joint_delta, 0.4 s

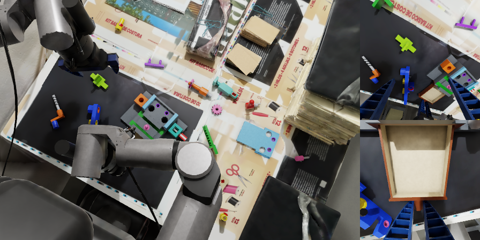R joints -87 -18 84 -109 -75 81 36, 188 54 30, 0 -1 -100, -25 -97 1, 16. L joints -86 67 -69 -92 100 87 15, 408 200 169, -1 -9 -100, 50 -86 7, 102. Camera 229 -168 971, 19 10 -98, 44 -90 0

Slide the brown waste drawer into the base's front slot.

R502464493545484486425484
